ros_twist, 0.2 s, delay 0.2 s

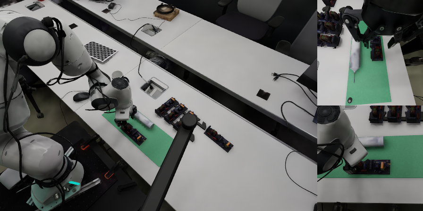R 385 38 86, -2 5 -100, -100 1 2, 71. Camera 145 -435 977, 41 39 -82, 69 -73 0

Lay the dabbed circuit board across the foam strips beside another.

twist: {linear: {x: 0.000, y: 0.002, z: -0.002}, angular: {x: 0.01, y: -0.01, z: 0.00}}
gripper: {position: 0.070}
